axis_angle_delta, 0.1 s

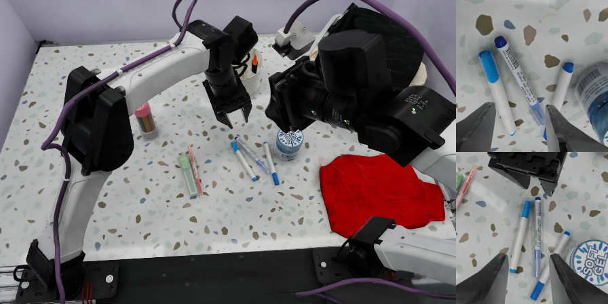R 237 -126 259, 70 50 -50, 58 -81 0, 28. L 340 -64 91, 18 -18 -97, 25 -94 22, 33. Camera -136 -21 718, 52 -2 -85, -6 -100 -1

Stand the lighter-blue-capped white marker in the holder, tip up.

right position: -2.4 2.1 2.5; rotation: -0.37 0.47 0.80 8.8; gripper: 2.9
left position: -4.5 0.3 -2.5; rotation: 0.46 0.66 0.59 12.7; gripper: 3.2
